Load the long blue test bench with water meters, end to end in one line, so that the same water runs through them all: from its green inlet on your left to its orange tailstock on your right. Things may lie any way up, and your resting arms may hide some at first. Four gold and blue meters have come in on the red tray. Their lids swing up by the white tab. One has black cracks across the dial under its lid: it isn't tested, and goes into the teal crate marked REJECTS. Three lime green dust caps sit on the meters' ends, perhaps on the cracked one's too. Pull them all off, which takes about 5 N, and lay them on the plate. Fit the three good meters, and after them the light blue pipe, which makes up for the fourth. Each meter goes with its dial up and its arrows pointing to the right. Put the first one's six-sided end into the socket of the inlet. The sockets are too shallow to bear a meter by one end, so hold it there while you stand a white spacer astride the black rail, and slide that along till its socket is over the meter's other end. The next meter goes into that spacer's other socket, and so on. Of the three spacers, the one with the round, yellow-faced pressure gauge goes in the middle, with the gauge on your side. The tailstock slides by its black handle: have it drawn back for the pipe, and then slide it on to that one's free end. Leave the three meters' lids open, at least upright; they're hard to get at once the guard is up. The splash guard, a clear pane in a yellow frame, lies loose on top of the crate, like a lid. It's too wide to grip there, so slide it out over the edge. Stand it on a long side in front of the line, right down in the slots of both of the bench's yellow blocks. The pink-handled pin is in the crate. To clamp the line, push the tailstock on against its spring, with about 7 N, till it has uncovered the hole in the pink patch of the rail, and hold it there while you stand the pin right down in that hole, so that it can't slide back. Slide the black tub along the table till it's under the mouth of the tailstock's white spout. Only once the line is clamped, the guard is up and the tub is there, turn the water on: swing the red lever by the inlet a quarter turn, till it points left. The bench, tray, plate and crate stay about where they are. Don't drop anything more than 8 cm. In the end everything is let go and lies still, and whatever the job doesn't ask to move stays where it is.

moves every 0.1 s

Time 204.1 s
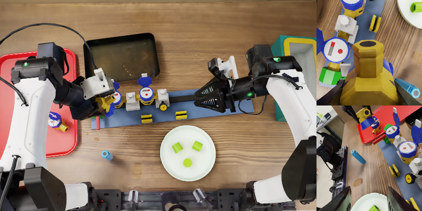C572 R522673311407537491512552584038 L458683308548587503539482410044

R496493492493503504500 L542498487498499490490
R498495493496502503500 L549497485498500489490
R499495493498501502500 L538498487497499491490
R499496493 L538498487496499491490
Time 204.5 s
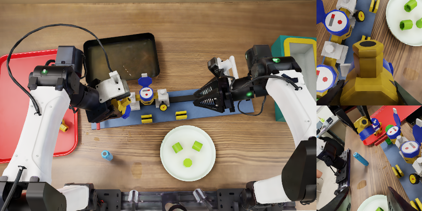C572 R521672310407535491513556582038 L470682306554584504535481408044

R499496493 L541500487497500491490
R499497494 L548499485497501489490
R499498497 L537499485495499491490
L537500486494499491490
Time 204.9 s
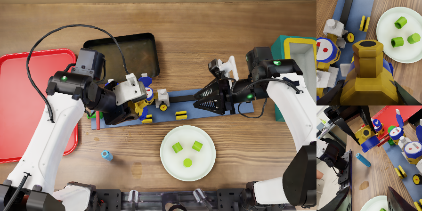C572 R521671309406534491513557581038 L482681305560580504532481407044

L540501488495500491490
L543501486495501491490
L534501486494500492490
L528501489495499494490
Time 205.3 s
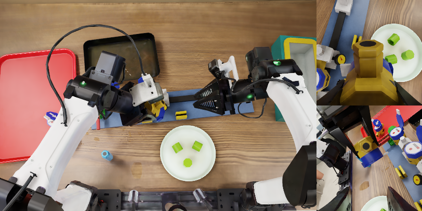C572 R521671309406534491513557581038 L493681304565576503528479406044

L524502492496499495490
L522503493496499495490
L518506493496499496490
L515507493495500497490
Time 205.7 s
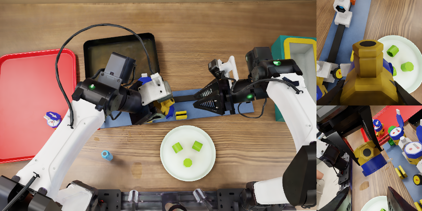C572 R521671309406534491513557581038 L501680305568573505528480406044

L513508492495500498490
L513508493495501498490
L512509494496501498490
L512510495496501498490
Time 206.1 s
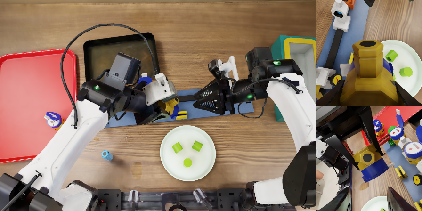C572 R521671309406534491513557581038 L504679305570572505528480406044

L511509494496501498490
L508510492495501499490
L505510492495501500490
L504510493495501500490
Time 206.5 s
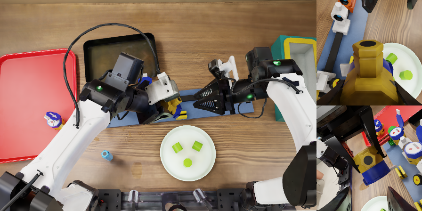C572 R521671309406534491513557581038 L505679305570571505528479406044

L504510493496501500490
L504509493496501500490
L504509493496501499490
L502508494496501500490
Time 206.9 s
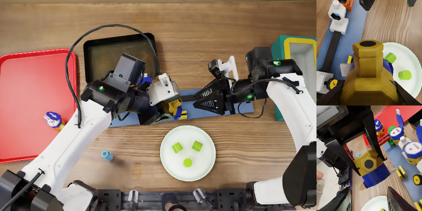C572 R521671309406534491513557581038 L506681304570571504527478407044

L501506495
L501502497
L501501497
hold
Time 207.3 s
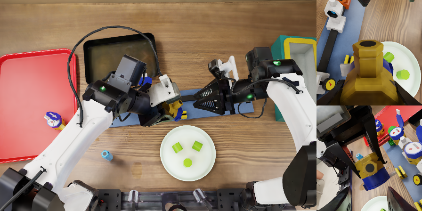C572 R521671309406534491513557581038 L506682304570571502527476407044

hold
hold
hold
R490503500
R483506500
